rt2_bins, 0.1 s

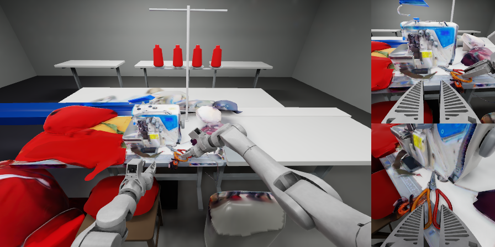R 687 13 24, 41 53 -74, 79 -62 0, 37. L 539 185 107, 93 -5 -38, -5 -100 0, 39. Base. Camera 48 24 651, 84 -2 -54, -1 -100 1

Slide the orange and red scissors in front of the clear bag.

0 128 128 127 128 128 128 173 128 128 128 128 128 128 173 128 128 128
